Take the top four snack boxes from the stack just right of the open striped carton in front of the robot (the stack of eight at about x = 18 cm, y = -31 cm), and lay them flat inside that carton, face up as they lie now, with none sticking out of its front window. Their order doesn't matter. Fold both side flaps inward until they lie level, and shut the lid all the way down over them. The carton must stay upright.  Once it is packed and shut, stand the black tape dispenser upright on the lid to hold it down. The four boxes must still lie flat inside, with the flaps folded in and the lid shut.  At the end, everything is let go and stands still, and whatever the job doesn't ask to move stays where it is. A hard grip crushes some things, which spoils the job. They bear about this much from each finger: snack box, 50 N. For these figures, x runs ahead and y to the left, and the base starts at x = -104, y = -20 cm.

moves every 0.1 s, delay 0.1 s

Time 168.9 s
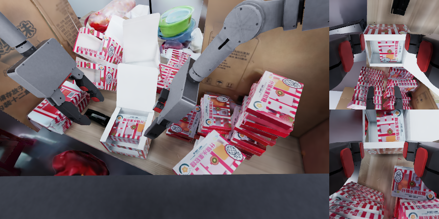C555 R487638333455589509528505596106e598513302 L419640348530595493526499597106e355550297 E500554

R506457567487544525500e551498495
R521454578486546526500e553499492
R532461574488541523500e546499489
R529476551493528515500e530499491
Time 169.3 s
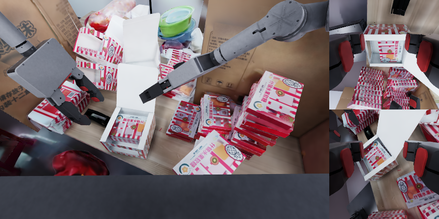C555 R493621362438573528571537560106e616512299 L421639350530595493528499596106e356549300 E500554

R514490521498511506500e513500496
R503497504
hold
hold
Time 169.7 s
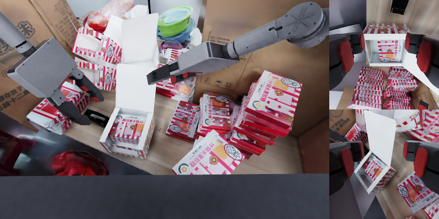C555 R497617370436569535575546547106e622513298 L419640348530595493526499596106e355550297 E500554

hold
R497497505498504503500e499501501
R492492518495512508500e496502503
R490486535492522514500e491502504
R494484548490530519500e487502505
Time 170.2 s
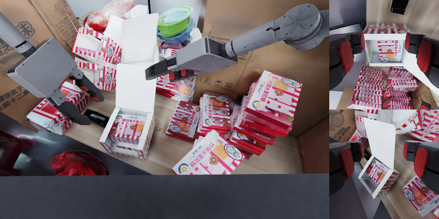C555 R495615375435565539576554535106e620513299 L419640348530595493526499596106e355550297 E500554

R505485558489536521500e485503506
R518491559489537521500e484503506
R528496554490534519500e485503505
R531500542493527514500e489503504
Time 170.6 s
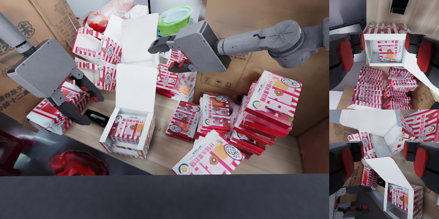C555 R499610399443555561562577488106e615515301 L419640348530595493526499597106e355550297 E500554

R522501524496517508500e493502502
R509500509498507503500e497500501
R501500501
hold
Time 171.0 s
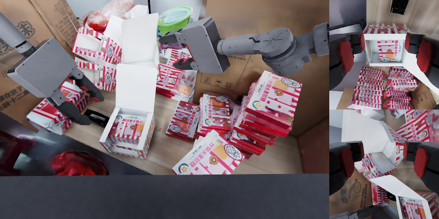C555 R506610408452553570550582472106e612515302 L419640348530595493526499596106e355550297 E500554

hold
hold
R495509504e493507505
R481530512500501499500e475522515
R461551515e454539522
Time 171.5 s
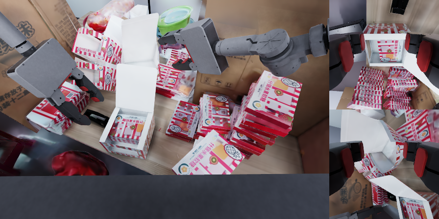C555 R504613409452553570550582472106e609518304 L419640348530595493526499596106e355550297 E500554

R445558510e444548520
R442550502500499501500e447546513
R456532497e464532505
R481512497e486513501
